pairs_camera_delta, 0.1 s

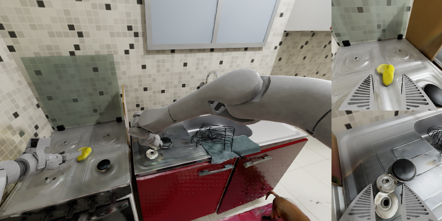R -70 204 790, 7 46 89, 99 11 -13, 76. L -476 213 670, 0 10 99, 100 -1 0, 77. Base. Camera 616, 0 -87 -50

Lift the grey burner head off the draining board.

R: position x=+1 y=+7 z=+12 rotation rx=+0.0 ry=+0.2 rz=+0.0 grip=+2 | L: position x=+0 y=+0 z=+0 rotation rx=+0.0 ry=-0.1 rz=+0.0 grip=+1 | base forward=+0 left=+0 turn_left=+0.0
